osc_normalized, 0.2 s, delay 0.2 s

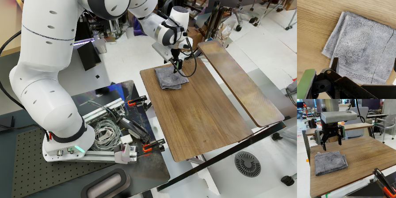R 543 279 115, -3 0 -100, -27 96 1, 88. Camera 209 -374 833, 17 55 -82, 96 -29 0

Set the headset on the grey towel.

[-0.083, -0.125, 0.059, -0.008, 0.033, 0.000, -1.00]
